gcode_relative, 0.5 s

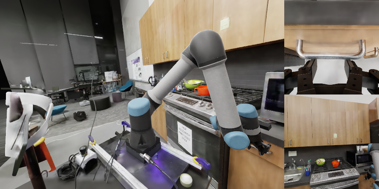R 422 -451 53, 38 -18 -91, -43 -90 0, 45. Camera -378 -419 551, 68 70 -21, 69 -71 -10

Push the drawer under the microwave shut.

G91 G1 X4.5 Y-2.5 Z-0.1 A0.0 B0.0 C0.0 S45.0
